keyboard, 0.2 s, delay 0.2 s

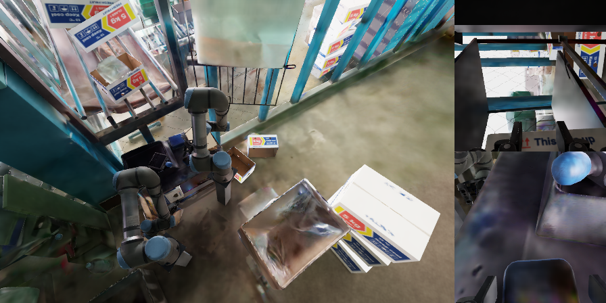R -299 1441 739, -52 72 -47, -66 1 75, 87. L -380 1656 487, 59 8 80, -5 100 -7, 36. Camera 2070, 0 87 49, 100 0 0

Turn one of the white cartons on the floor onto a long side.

R> d16 r39 w14
